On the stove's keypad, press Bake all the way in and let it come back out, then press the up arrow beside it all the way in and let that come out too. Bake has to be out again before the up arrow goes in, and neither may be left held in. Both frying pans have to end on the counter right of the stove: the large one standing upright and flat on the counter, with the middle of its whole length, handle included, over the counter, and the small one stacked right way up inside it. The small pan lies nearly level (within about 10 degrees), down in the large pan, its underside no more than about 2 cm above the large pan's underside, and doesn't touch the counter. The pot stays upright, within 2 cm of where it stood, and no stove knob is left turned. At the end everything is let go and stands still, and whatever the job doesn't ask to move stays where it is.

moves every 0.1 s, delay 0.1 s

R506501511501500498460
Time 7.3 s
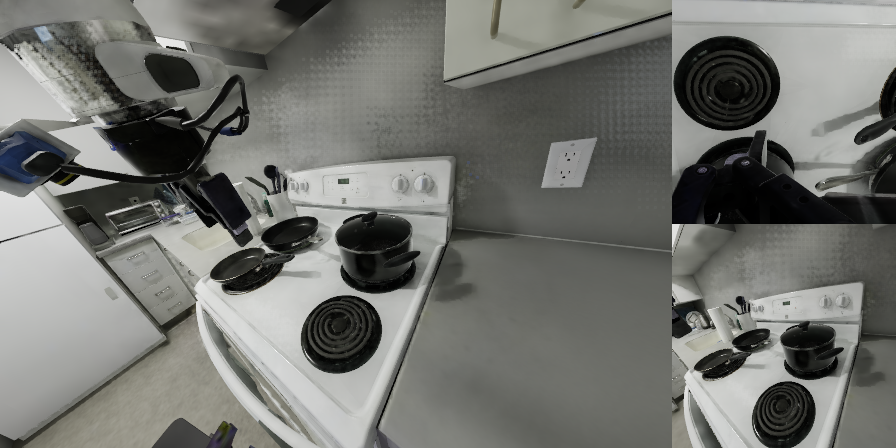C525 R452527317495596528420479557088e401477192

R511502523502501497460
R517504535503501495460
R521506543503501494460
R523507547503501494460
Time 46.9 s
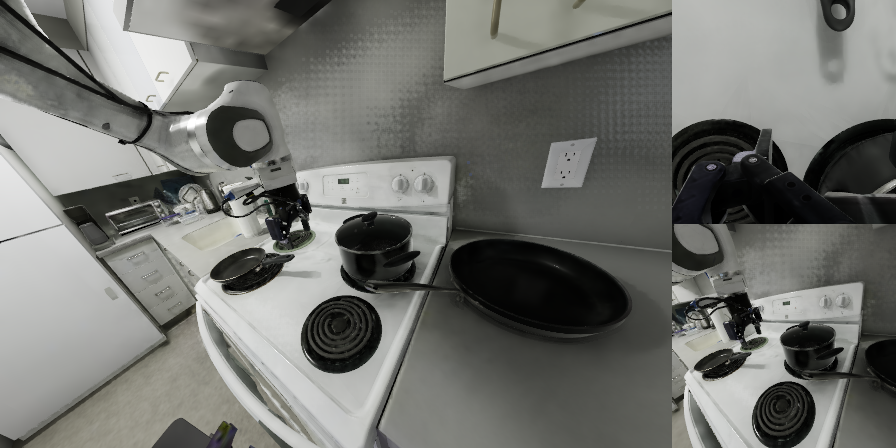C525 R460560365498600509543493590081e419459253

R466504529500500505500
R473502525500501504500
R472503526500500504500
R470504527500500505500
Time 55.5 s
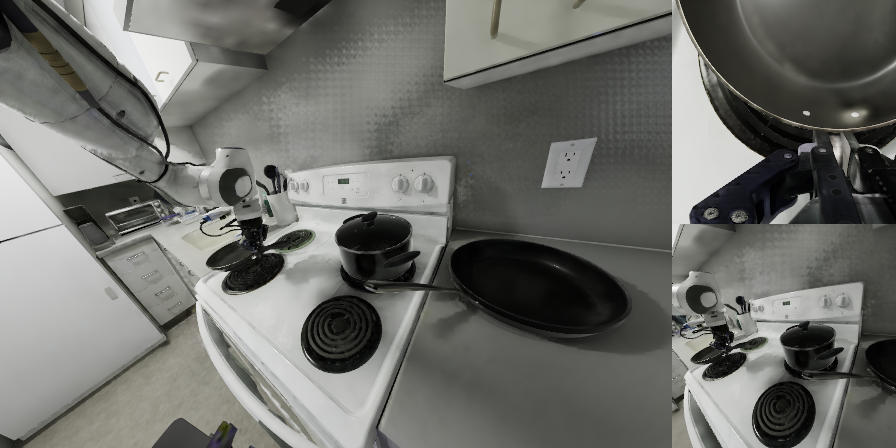C525 R412579392480598507532499595011e430468278

R498496491
R498497491
R500497492
R501496492
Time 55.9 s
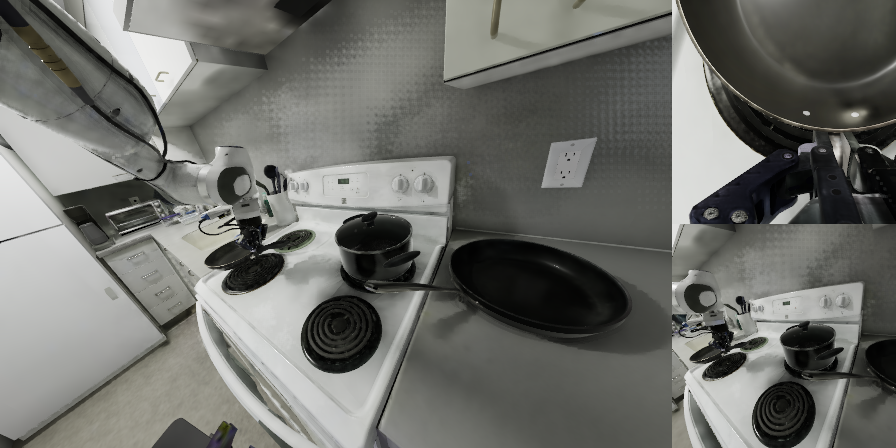C525 R412579391479598507533500594011e430467277

R502496493
R501496495
R500498497
hold
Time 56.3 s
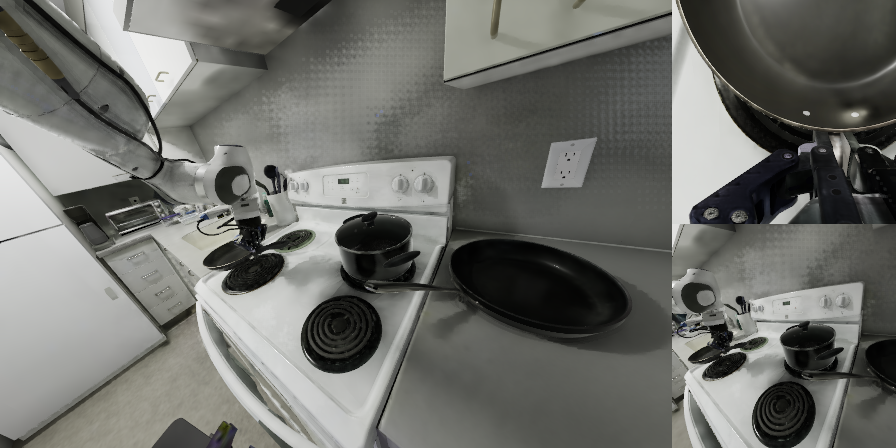C525 R412578390479597507533500594011e429466275

hold
R500501502
R500501503
R500501503
R500501503
R500501503
R500501503
R500501503
R500501503
R500501503
R500501503
R500501503
R500501503
R510495497500503501490
R520489491500506501490
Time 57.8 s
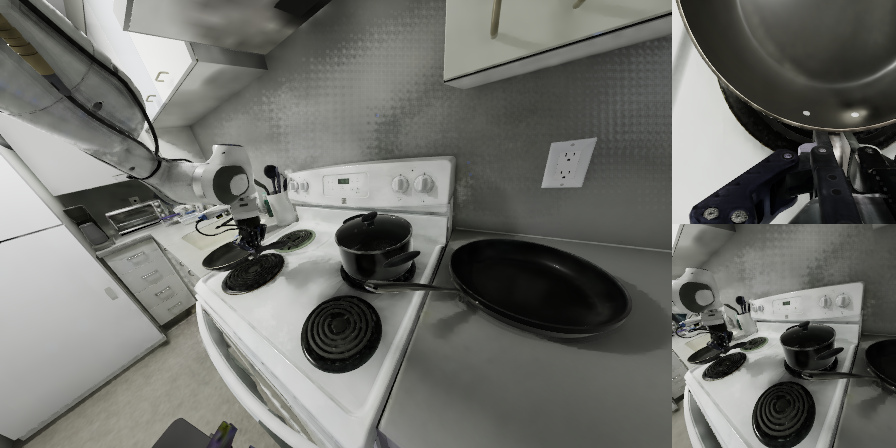C525 R412578389479597507533500594011e429466274

R531482483500509500490
R538475476500511499490
R540471468499512497490
R530475468499509497490
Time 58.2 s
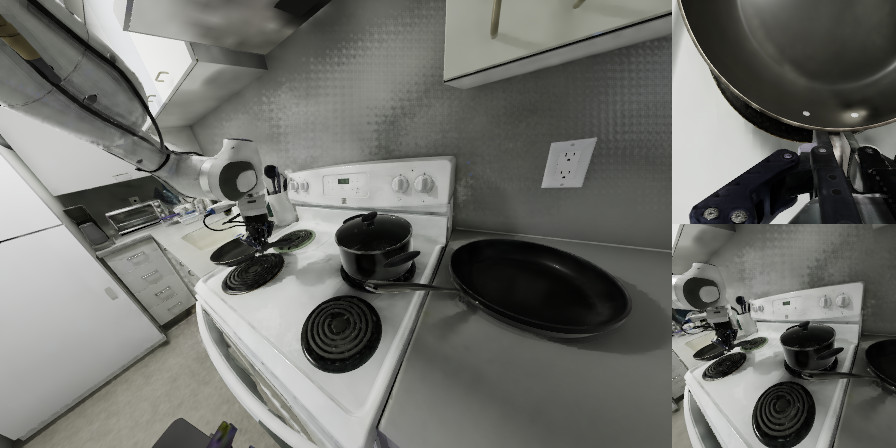C525 R420575388477597510541501591011e429465272

R528476465499509496490
R528477464499510497490
R533476462498512497490
R529480466498510498490
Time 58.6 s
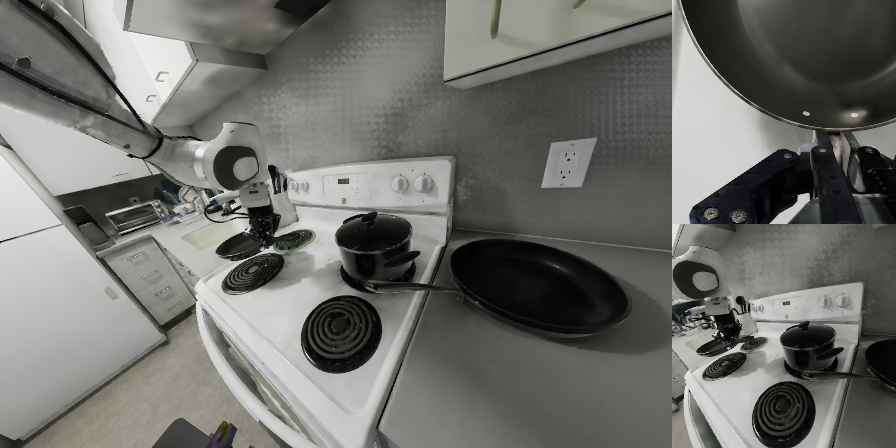C525 R429568383478597511549501587011e426462265

R530478466499511498490
R530477466499512498490
R533476464499513498490
R527479467499512498490
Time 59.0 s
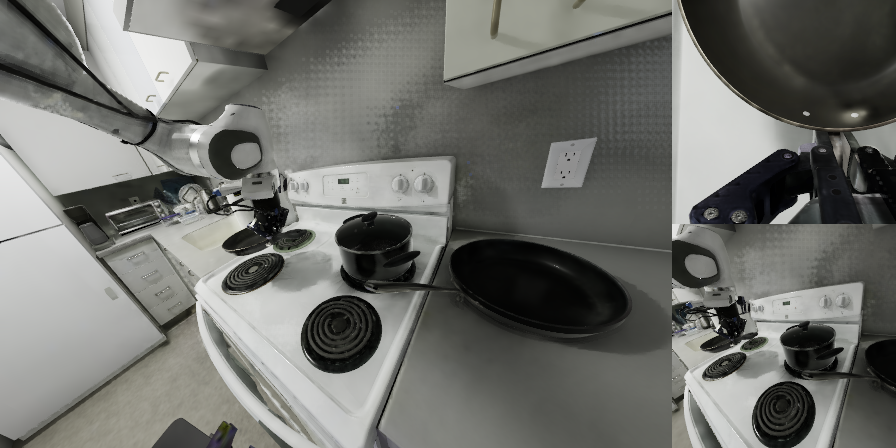C525 R439562377480597513557501582011e423460258

R528478467498513498490
R528477467498514498490
R532475465498515498490
R526479469499513498490
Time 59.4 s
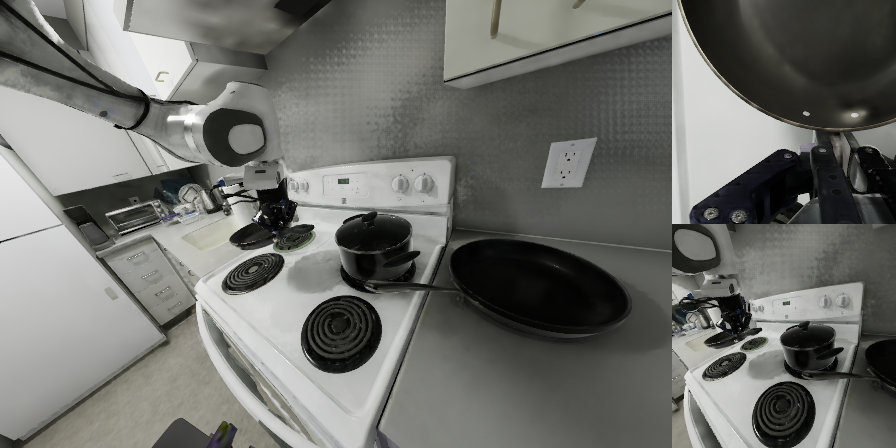C525 R448556371482597514565501576011e420459253

R527479468499514499490
R528480467498515499490
R532479465498517499490
R526482469498515499490
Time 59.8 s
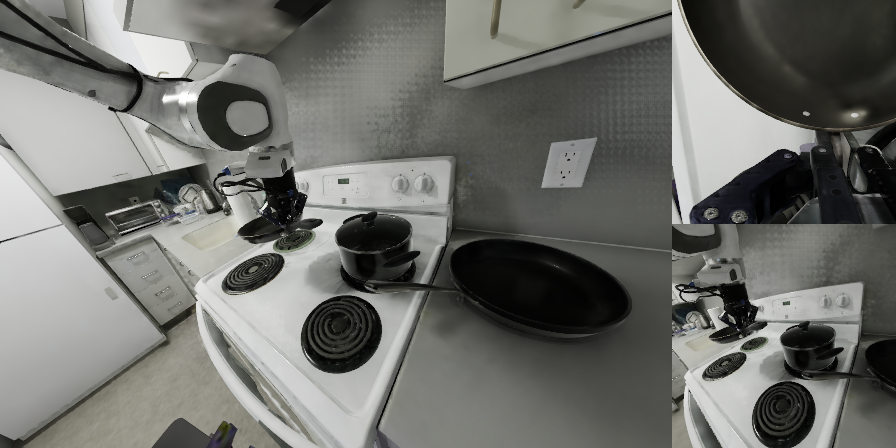C525 R458551365484597516573501569011e418458249

R528483468499515499490
R529484467498516499490
R533484465498517499490
R527486469498515498490
